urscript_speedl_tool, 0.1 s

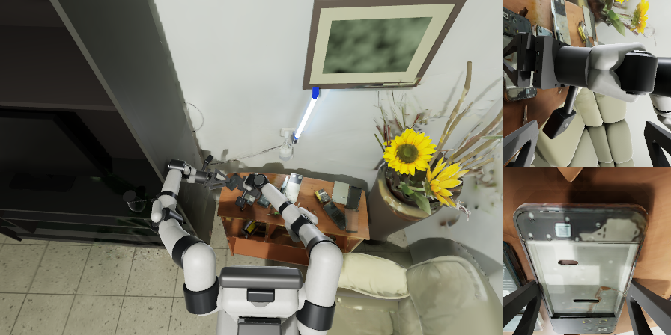R -18 1266 657, 10 98 17, -87 1 49, 69. L -136 1110 625, 95 30 -6, 27 -93 -25, 88. Camera 1279, -1 85 53, 100 2 0

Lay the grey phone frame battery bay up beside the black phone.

speedl(in_tool([0.000, 0.000, 0.000, 0.00, 0.00, 0.00]), a=5) # right
rq_move(18) # right
speedl(in_tool([0.000, 0.000, 0.000, 0.00, 0.00, 0.00]), a=5) # left
rq_move(1) # left
